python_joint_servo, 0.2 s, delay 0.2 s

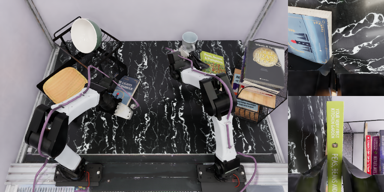R joints 22 129 88 -5 69 -31, 497 -283 114, 58 -77 -26, -7 -36 93, 23. L joints -26 91 56 -42 4 85, 292 194 61, 17 -16 -97, -91 35 -22, 0. Camera -172 10 975, 50 1 -86, 1 -100 -1
right.servo_j([0.379, 2.254, 1.531, -0.083, 1.205, -0.535])
right.gripper.move(0.023)
left.servo_j([-0.451, 1.589, 0.977, -0.739, 0.076, 1.492])
left.gripper.move(0.000)

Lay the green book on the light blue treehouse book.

right.servo_j([0.360, 2.301, 1.584, -0.223, 1.337, -0.522])
right.gripper.move(0.000)
